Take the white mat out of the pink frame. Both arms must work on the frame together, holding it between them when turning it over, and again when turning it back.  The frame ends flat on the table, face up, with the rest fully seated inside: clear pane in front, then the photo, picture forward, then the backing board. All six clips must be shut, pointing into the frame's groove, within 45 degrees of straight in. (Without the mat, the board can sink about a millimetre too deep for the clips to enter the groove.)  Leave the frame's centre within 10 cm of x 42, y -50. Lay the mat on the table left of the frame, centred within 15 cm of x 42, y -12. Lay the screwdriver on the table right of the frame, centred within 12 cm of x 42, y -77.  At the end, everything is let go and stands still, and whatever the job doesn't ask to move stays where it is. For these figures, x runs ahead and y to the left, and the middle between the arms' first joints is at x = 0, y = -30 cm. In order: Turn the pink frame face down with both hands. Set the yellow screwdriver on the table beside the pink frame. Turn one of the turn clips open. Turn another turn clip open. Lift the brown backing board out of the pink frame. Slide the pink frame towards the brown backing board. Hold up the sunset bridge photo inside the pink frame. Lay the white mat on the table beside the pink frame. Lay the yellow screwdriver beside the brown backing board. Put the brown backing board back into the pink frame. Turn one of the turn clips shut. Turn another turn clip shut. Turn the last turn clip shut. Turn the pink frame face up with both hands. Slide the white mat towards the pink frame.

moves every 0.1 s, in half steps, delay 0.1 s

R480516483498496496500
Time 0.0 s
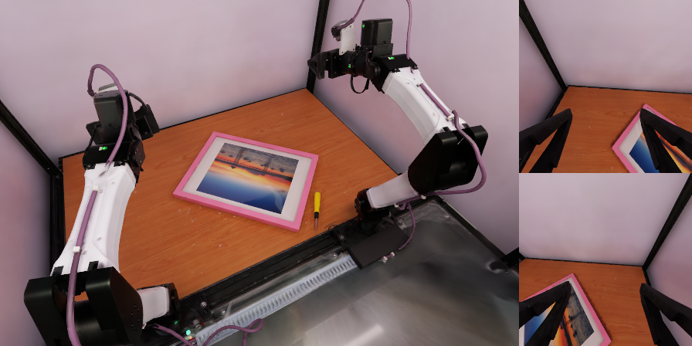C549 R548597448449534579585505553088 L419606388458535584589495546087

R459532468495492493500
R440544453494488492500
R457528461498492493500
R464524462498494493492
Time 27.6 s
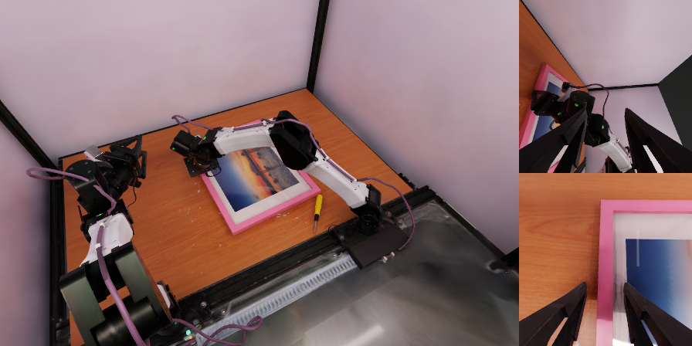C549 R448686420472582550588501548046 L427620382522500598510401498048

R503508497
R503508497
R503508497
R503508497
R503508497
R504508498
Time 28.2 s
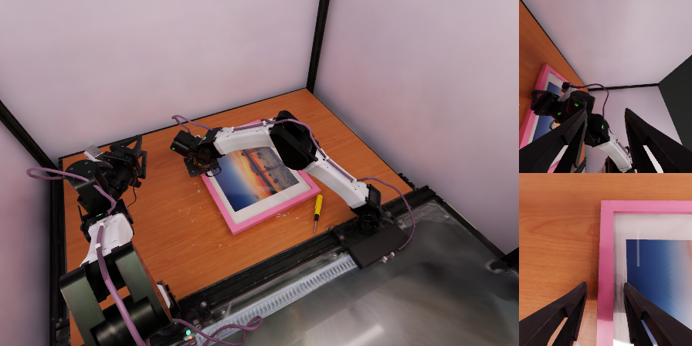C549 R448686420472582550588501548046 L427620382522500598510401498048

R504508498
R503508497
R503508497498498496460
R503508497497498497460
R503506497497498497470
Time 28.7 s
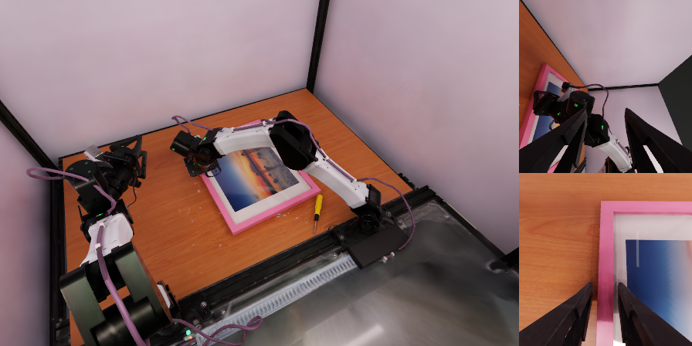C549 R448686420472581551588500548026 L427620382522500598510401498048

R503506497497498497481
R503506497497498497481
R504506498497500497481
R504506498
R504506498
R504506498
R504506498
R504506498
R504506498
R504506498
R504506498
R506490500496500502490
R504472501493500505490
R506458502492500509490
R506442502490498512490
R506426502487498518490
R506412505488500521490
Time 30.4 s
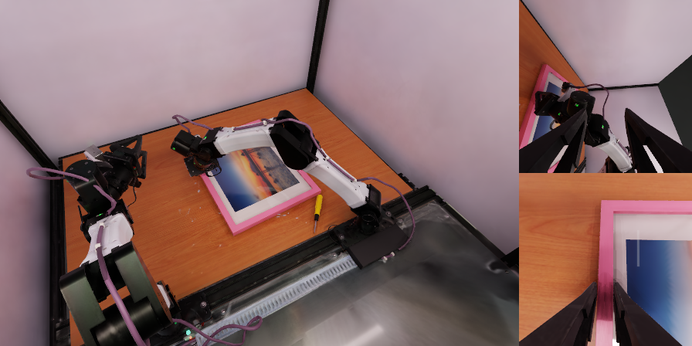C549 R449686420471582549587501549020 L427620382522500598510401498048

R502412507490502521490
R495412512496504520490
R490412512499506523490
R488412514502506523490
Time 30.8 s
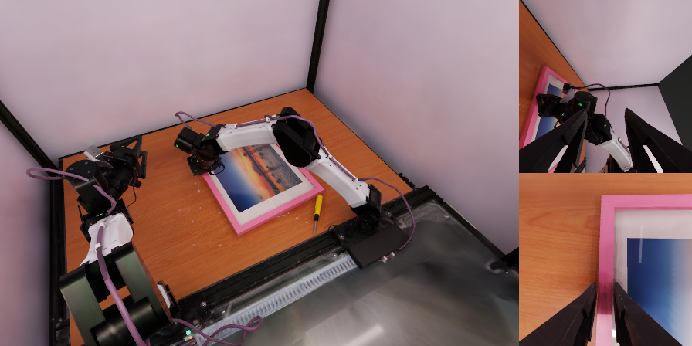C549 R451686419471585544586503551020 L427620382522500598510401498048

R488412514502506523490
R487412515502506523490
R486414514505506522490
R484420516506506521490
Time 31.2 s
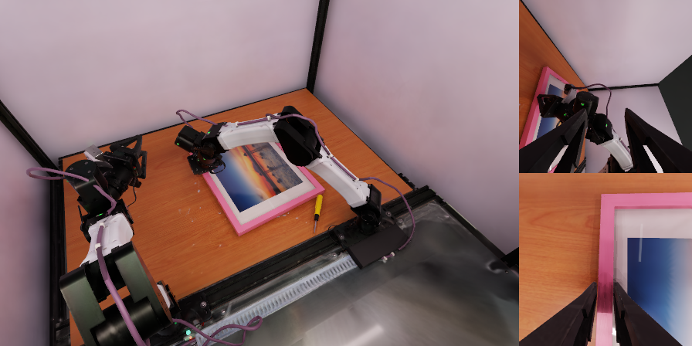C549 R451684419470586542586505551020 L427620382522500598510401498048

R484434513507506516490
R485450511510504513490
R487466513512502507490
R490476512512500505490
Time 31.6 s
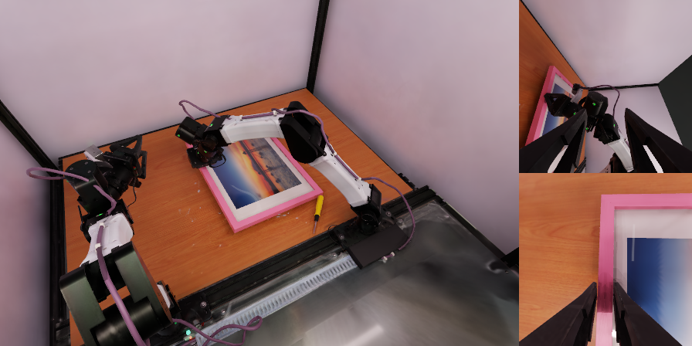C549 R450678419465585540587512548020 L427620382522500598510401498048

R491482514512500502490
R493484515512500502490
R493484515510500503490
R493486512507500504490
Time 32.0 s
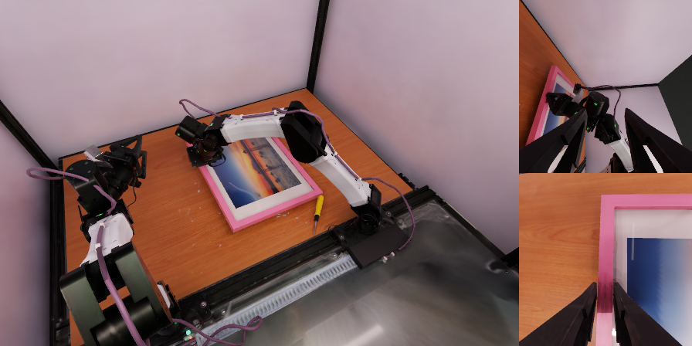C549 R450677420466584542587512547020 L427620382522500598510401498048

R492488509506498502490
R492490504
R492492501
R492492501
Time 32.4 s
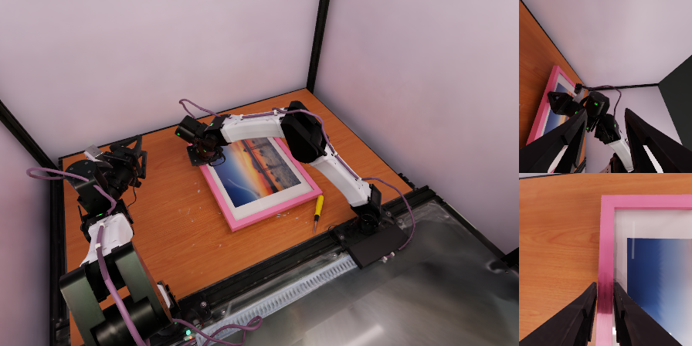C549 R450676421466583545588511547020 L427620382522500598510401498048

R492492501
R494494500
R496496499
hold
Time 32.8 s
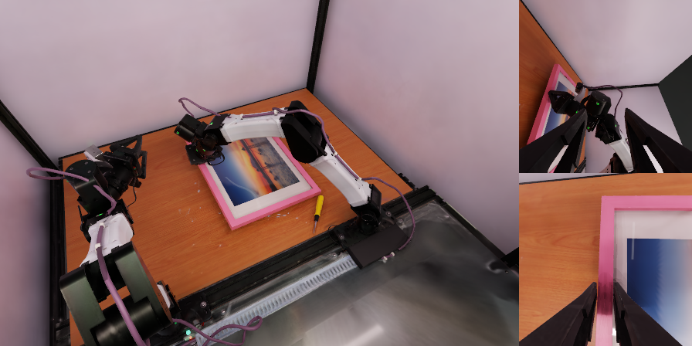C549 R449675422464582545587512548020 L427620382522500598510401498048

R503506497
R504506498
R509486502493500505490
R513466506490500512490
R519446508485500518490
R524438512482500521490
